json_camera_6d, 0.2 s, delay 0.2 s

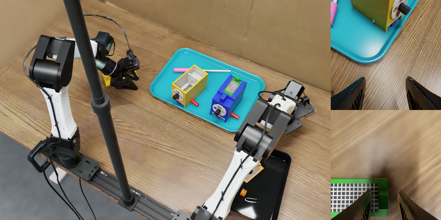R 461 58 1222, 46 35 82, 37 76 -53, 28. L -115 -104 1249, 74 44 51, -1 76 -65, 48. Camera 1067, -1 -56 -83
{"right": {"position": [0.461, 0.058, 1.222], "rotation": [0.810, -0.544, -0.220, 0.370, 0.764, -0.528], "gripper": 0.028}, "left": {"position": [-0.115, -0.104, 1.249], "rotation": [0.671, -0.476, -0.569, -0.008, 0.763, -0.647], "gripper": 0.048}}

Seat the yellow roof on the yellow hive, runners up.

{"right": {"position": [0.460, 0.038, 1.201], "rotation": [0.802, -0.549, -0.233, 0.376, 0.769, -0.516], "gripper": 0.028}, "left": {"position": [-0.183, -0.122, 1.261], "rotation": [0.678, -0.508, -0.531, 0.119, 0.789, -0.602], "gripper": 0.051}}
